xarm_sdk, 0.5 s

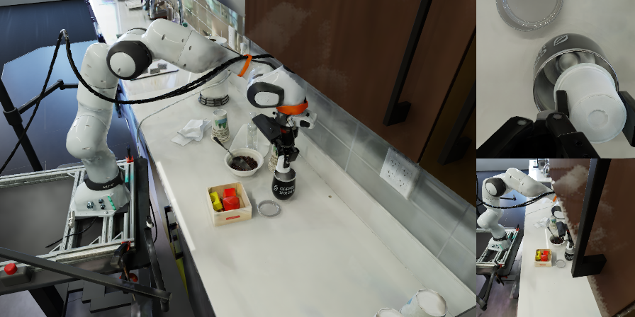R 633 -181 167, -1 -2 -100, -15 99 -2, 40. Camera 260 -1049 925, 18 76 -63, 97 -23 0
arm.set_servo_cartesian([632.7, -181.2, 167.2, -178.7, -0.7, -171.3])
arm.set_gripper_position(386)

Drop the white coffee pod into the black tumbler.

arm.set_servo_cartesian([643.0, -177.7, 154.7, -180.1, 0.0, -170.6])
arm.set_gripper_position(2)
